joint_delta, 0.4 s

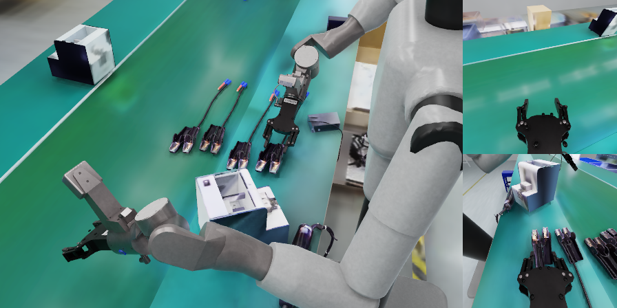R joints 45 78 -86 -108 40 -9 34, 296 -144 36, 11 81 -58, 99 -14 0, 47. L joints -14 20 -11 -96 8 52 -41, 575 338 114, 79 -22 -57, -27 -96 0, 70. Camera 136 787 797, 23 -73 -64, -96 -29 0

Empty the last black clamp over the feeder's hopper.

R490483494524491483491455
